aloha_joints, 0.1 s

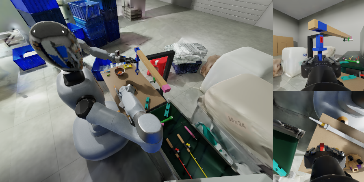R joints -134 -36 86 139 -34 22 -59, 316 -120 472, 28 12 -95, -40 92 0, 18. L joints 144 10 -80 -94 -94 -33 42, 543 240 656, 59 -80 8, -80 -59 0, 20. Camera 75 -585 1304, 32 57 -76, 87 -49 0
[2.508, 0.180, -1.404, -1.644, -1.644, -0.570, 0.727, 0.20, -2.334, -0.634, 1.496, 2.429, -0.587, 0.380, -1.025, 0.17]

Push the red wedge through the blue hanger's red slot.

[2.508, 0.180, -1.404, -1.644, -1.644, -0.570, 0.727, 0.00, -2.332, -0.633, 1.497, 2.429, -0.587, 0.378, -1.013, 0.00]
